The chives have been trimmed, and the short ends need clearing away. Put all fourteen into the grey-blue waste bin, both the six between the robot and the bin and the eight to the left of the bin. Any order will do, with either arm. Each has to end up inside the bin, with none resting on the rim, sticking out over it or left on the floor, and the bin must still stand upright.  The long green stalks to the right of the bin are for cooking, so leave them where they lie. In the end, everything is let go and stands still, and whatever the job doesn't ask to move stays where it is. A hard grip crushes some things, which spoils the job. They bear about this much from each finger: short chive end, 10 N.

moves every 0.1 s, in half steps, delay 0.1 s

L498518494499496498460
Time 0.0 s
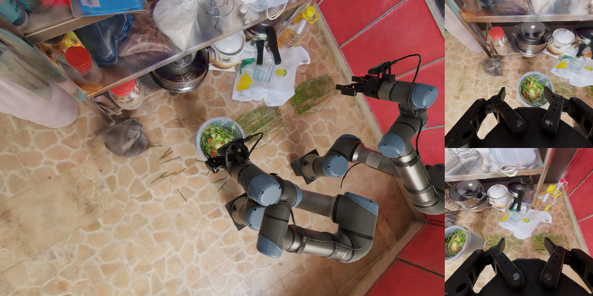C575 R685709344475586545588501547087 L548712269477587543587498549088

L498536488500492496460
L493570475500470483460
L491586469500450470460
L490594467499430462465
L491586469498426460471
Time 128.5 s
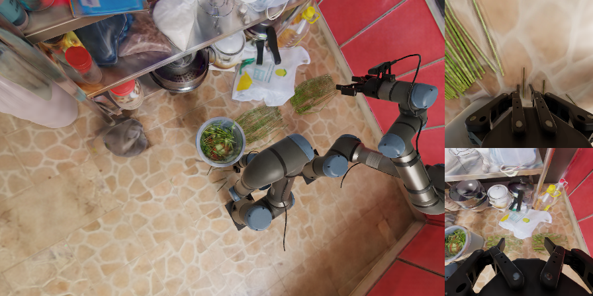C575 R685709344475586545588501547087 L601848260490599500501500400023

hold
hold
L502500499500500500505
L502500499500500500505
L502502499500500500505
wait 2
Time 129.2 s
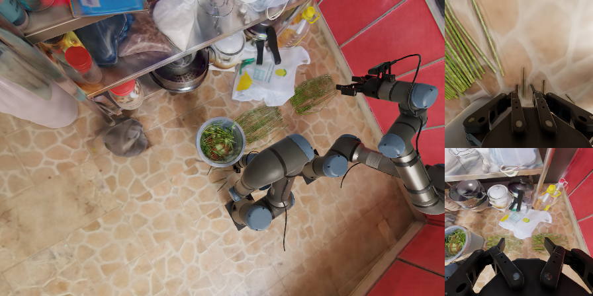C575 R685709344475586545588501547087 L602849260490599500501500400028

hold
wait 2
L498498501500500500494
L498496501500500500494
L498504501500500500494
L498512501
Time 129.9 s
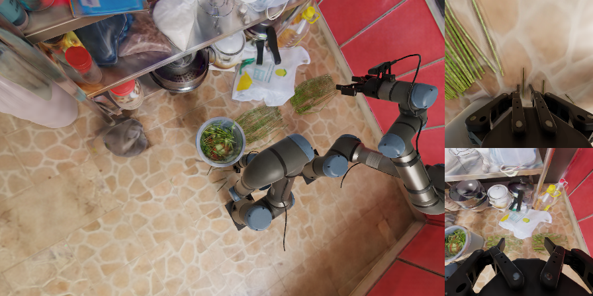C575 R685709344475586545588501547087 L602848260490599500501500400022

L498516501
L500512500
L500506500
hold
hold
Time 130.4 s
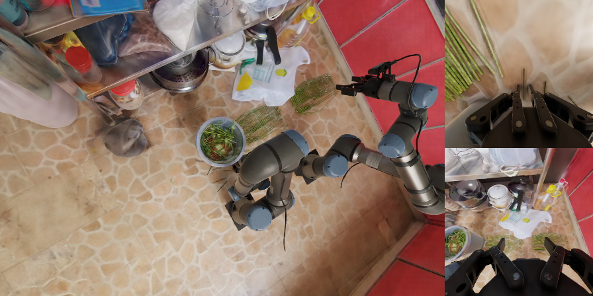C575 R685709344475586545588501547087 L601851260490599500501500400022

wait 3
L500500500500500504493
L500500500499500509493
L500500500500500513493
L500500500500500513500
L499500498501500508500
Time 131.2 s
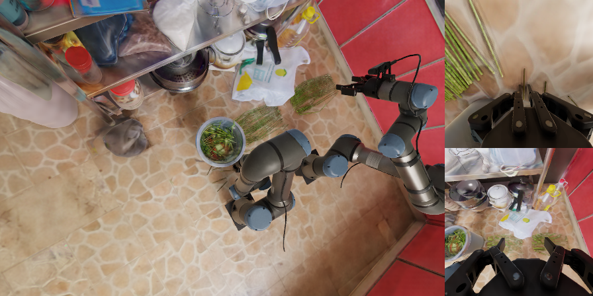C575 R685709344475586545588501547087 L601851260484599500501500400015

hold
hold
hold
hold
L502500499500500500516
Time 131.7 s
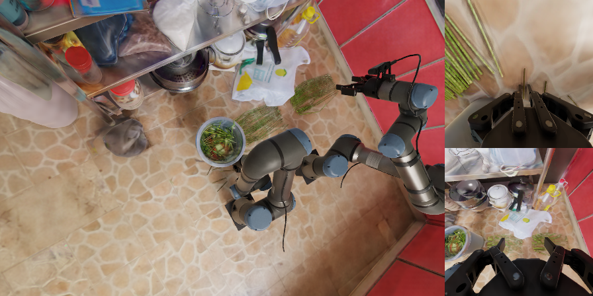C575 R685709344475586545588501547087 L601851260482598501501501400015

L502496499500500500516
L500498500500500500516
L500500500
L498504501
hold
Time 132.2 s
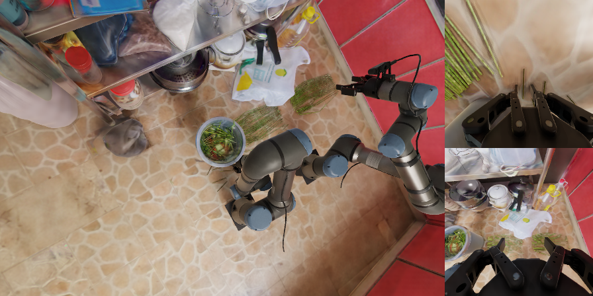C575 R685709344475586545588501547087 L601851260482598500501501400031

hold
hold
hold
hold
L501500502500500500482
L500500500500500500482
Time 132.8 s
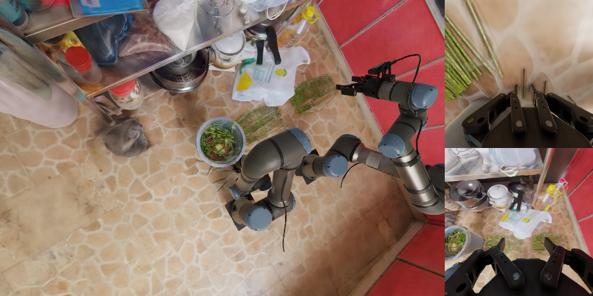C575 R685709344475586545588501547087 L601851260482598500501501400031

L502500499500500500483
hold
hold
hold
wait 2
L500502500500500500489
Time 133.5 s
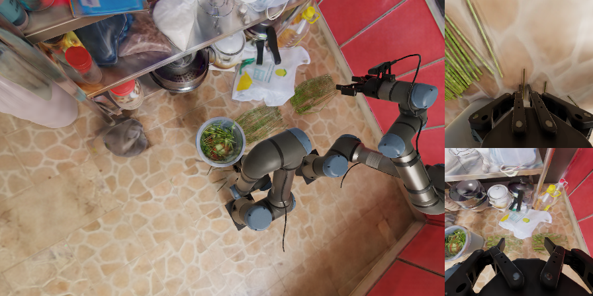C575 R685709344475586545588501547087 L601851260482598501501501400014

L500502500500500500489
L498502501500500500489
L500494500
L500494500
L500500500
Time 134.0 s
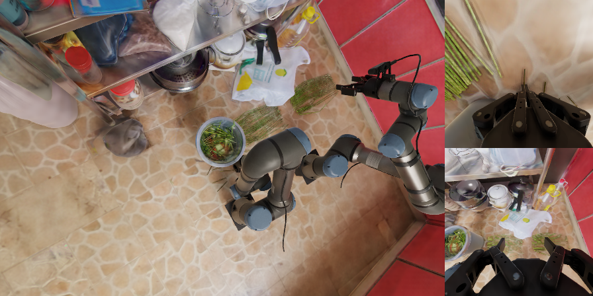C575 R685709344475586545588501547087 L602851259482598500501500400003

L500500500
L500504500
hold
hold
hold
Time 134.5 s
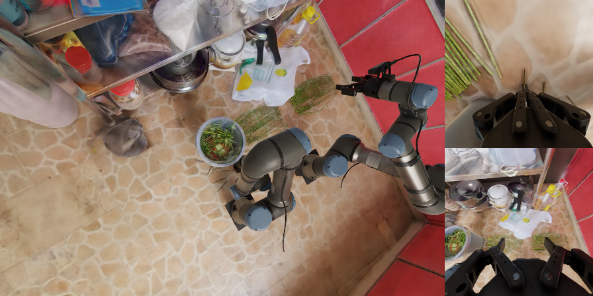C575 R685709344475586545588501547087 L602851259482598500501500400003

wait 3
L500498500
L500496500
L500496500
L500496500
hold
hold
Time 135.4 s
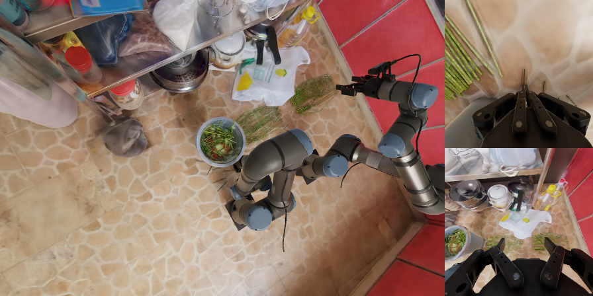C575 R685709344475586545588501547087 L601850260482598500501501400003

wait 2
L500500500
L497500503
L500492504
L500484504
L504480505
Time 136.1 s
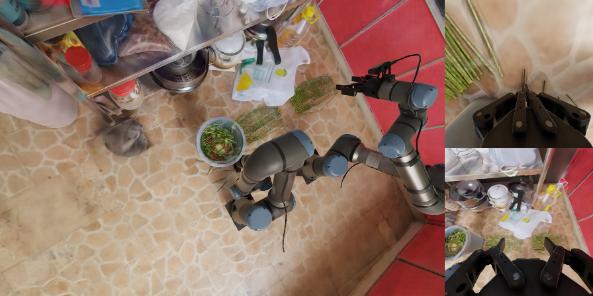C575 R685709344475586545588501547087 L601849260482598500501500400003

L508480504
L508484504
L506488504
L503494501
hold
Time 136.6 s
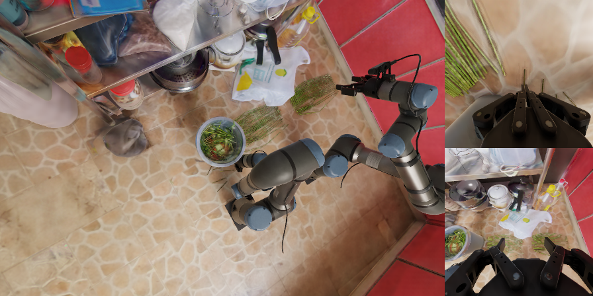C575 R685709344475586545588501547087 L603846261482598500501501400003

hold
hold
hold
L513488506
L528476511
L540464517
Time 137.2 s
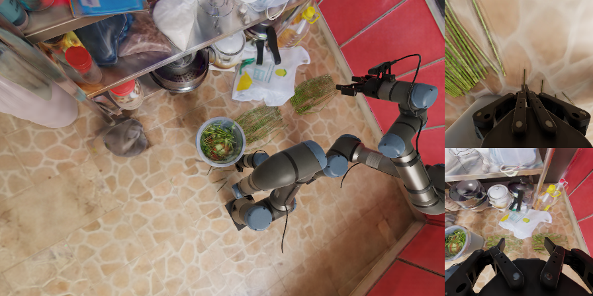C575 R685709344475586545588501547087 L604844261482598500501500400003

L543462518
L526456507
L508452497
L492418477
L490388467
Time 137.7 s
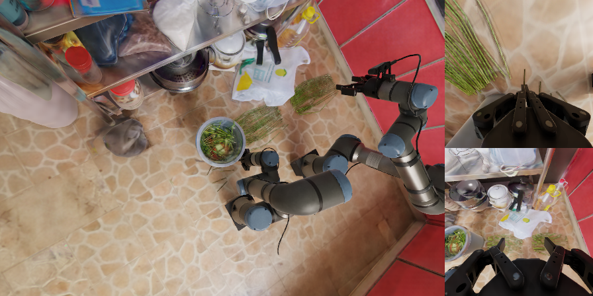C575 R685709344475586545588501547087 L610833261482598500501500400003

L487360460
L487358460
L483352466
L480352469
L469352479
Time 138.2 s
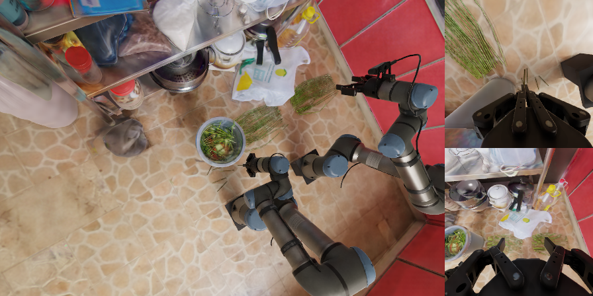C575 R685709344475586545588501547087 L607801253482598500501500400003

L460354489
L441370513
L430386530
L413428560
L407458579
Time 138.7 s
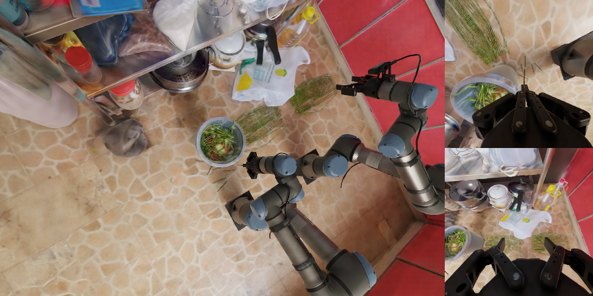C575 R685709344475586545588501547087 L595775255482598501501501400003

L406512598
L411538605
L434568593
L454574577
L482564545
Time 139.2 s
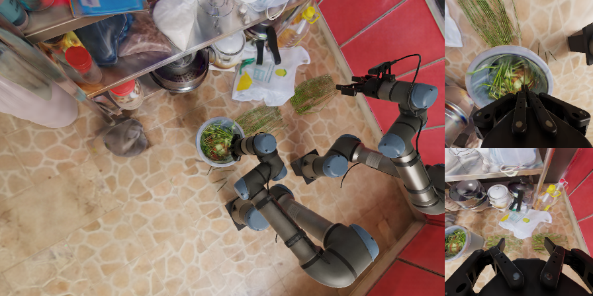C575 R685709344475586545588501547087 L577780275482598500501501400003

L493548526
L501522508
L500512504
hold
hold
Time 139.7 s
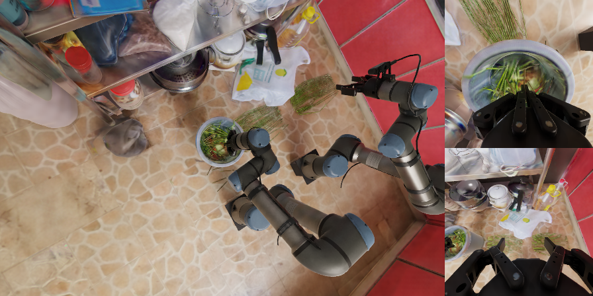C575 R685709344475586545588501547087 L575788280482598500501501400003

hold
hold
L500500500500500500514
L500500500500500500512
L500500500500500500512
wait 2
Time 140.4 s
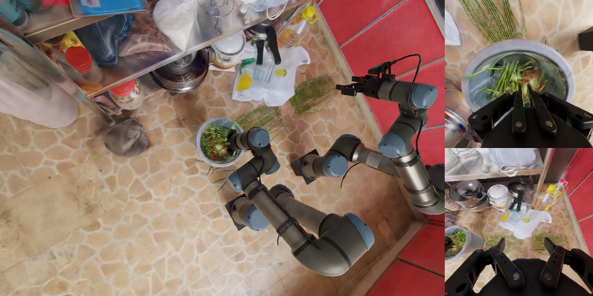C575 R685709344475586545588501547087 L575788280482598500501501400015

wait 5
L510488492
L519474482
L548450457500500504500
L570436436499500509500
L593442417499498515500
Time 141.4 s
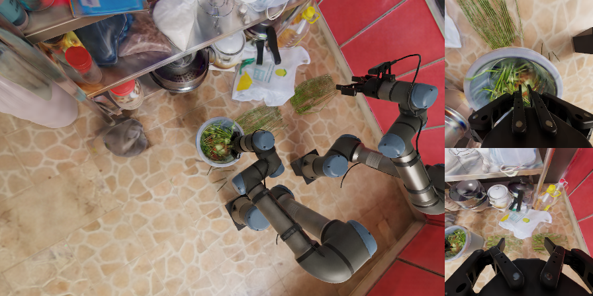C575 R685709344475586545588501547087 L580782275480598500501500400015

L597458411499498520500
L585502420498496522500
L573532431498496522500
L551586447496496523500
L541612455496496525500
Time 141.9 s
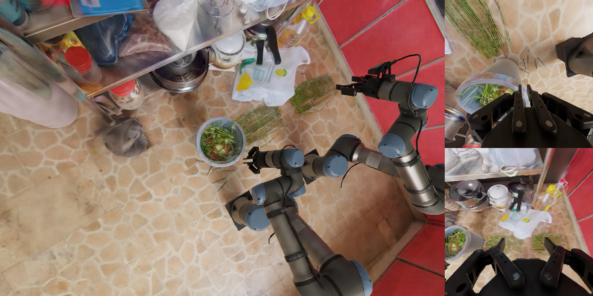C575 R685709344475586545588501547087 L599780258466594498504499400015

L520640467496496523500
L511644477497496520500
L496648484500498517500
L491648488500498517500
L482646485501498515500
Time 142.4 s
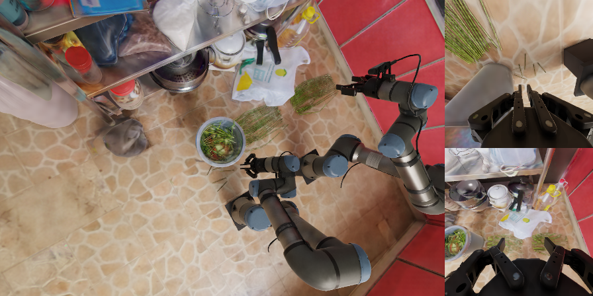C575 R685709344475586545588501547087 L603811252451587495507498400015

L477646485500498513500
L475630477501498508500
L476614475500498506500
L482576479
L487552483
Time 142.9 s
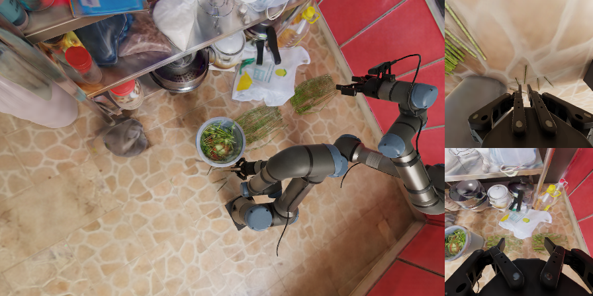C575 R685709344475586545588501547087 L598842247444582495508500400015

L493520494
L497510497
hold
hold
L487512500
L476522498
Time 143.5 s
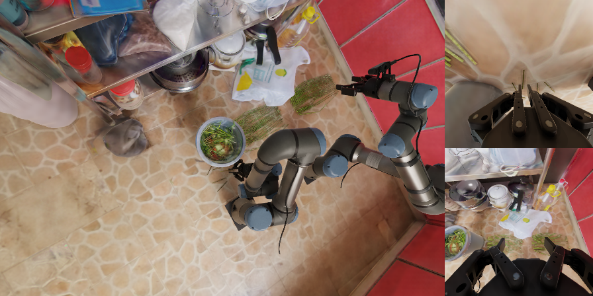C575 R685709344475586545588501547087 L597845246444582495508500400015

L476528498
L485524499
L494518500
L496514500
L500506500
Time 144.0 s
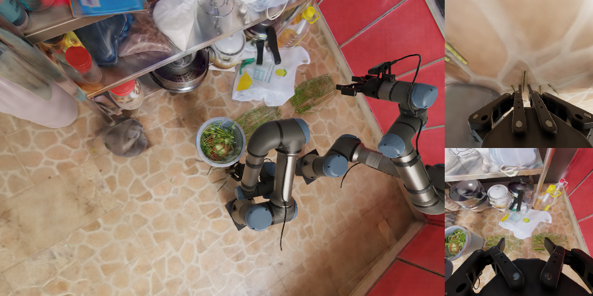C575 R685709344475586545588501547087 L593849246444582495508500400015

L501504502
hold
hold
hold
hold
L500502500500500500488
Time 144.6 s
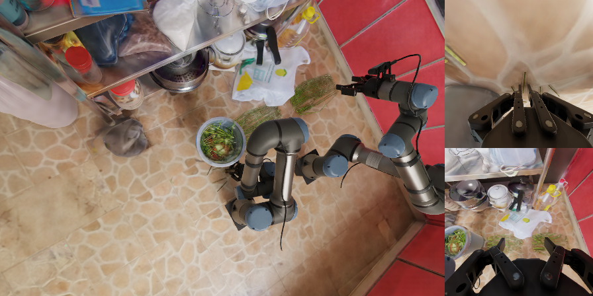C575 R685709344475586545588501547087 L593850246444582495508500400015

L500502500500500500488
L500502500500500500488
hold
L500496500
L500492500
L500484500
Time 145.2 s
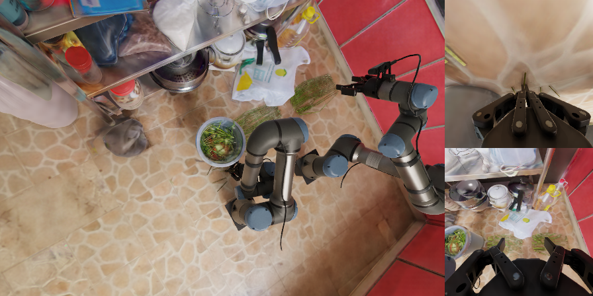C575 R685709344475586545588501547087 L593850246444582495508500400003

L500480500
L503478501
L505480502
L507484502
L505488502
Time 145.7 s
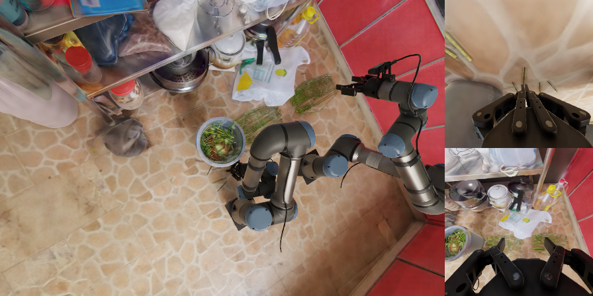C575 R685709344475586545588501547087 L593846247444582495508500400003

L503492501
L501496502
hold
hold
hold
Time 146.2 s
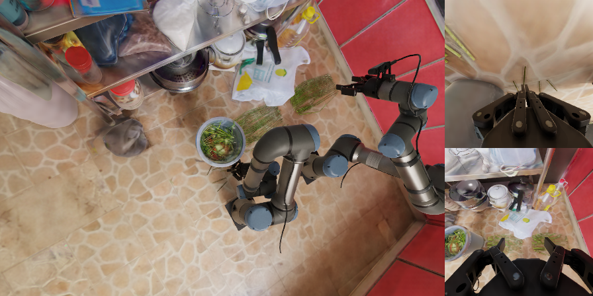C575 R685709344475586545588501547087 L594845247444582495508500400003

L499500498500500500514
L499500498500500500512
L497508499500500500512
L495518498
L495526498
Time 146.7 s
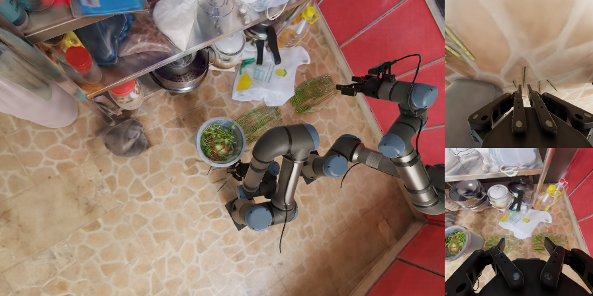C575 R685709344475586545588501547087 L594845247444582495508500400015

L495526498
L497520499
L497514499
L500506500
hold
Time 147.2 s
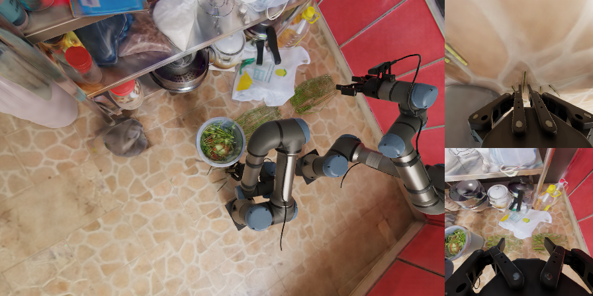C575 R685709344475586545588501547087 L593850246444582495508500400015

hold
hold
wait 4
L500502500500500500488
L500502500500500500488
L500502500500500500488
